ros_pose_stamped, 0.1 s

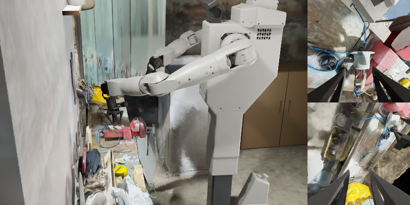R 464 -275 202, 40 9 -91, 76 53 39, 42. L 633 -79 81, -20 23 -95, -64 71 30, 56. Base. Camera 557 1852 906, -7 -94 -34, -100 8 0
right_pose: {position: {x: 0.4644, y: -0.2751, z: 0.2021}, orientation: {x: 0.466, y: 0.859, z: 0.138, w: 0.160}}
right_gripper: {position: 0.0419}
left_pose: {position: {x: 0.6325, y: -0.0795, z: 0.0812}, orientation: {x: 0.354, y: -0.923, z: -0.142, w: 0.051}}
left_gripper: {position: 0.0560}
base: {forward: 0.0000, left: 0.0000, turn_left: 0.000}

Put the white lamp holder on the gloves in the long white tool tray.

right_pose: {position: {x: 0.4647, y: -0.2752, z: 0.2021}, orientation: {x: 0.466, y: 0.859, z: 0.138, w: 0.160}}
right_gripper: {position: 0.0429}
left_pose: {position: {x: 0.6330, y: -0.0735, z: 0.0808}, orientation: {x: 0.356, y: -0.922, z: -0.142, w: 0.051}}
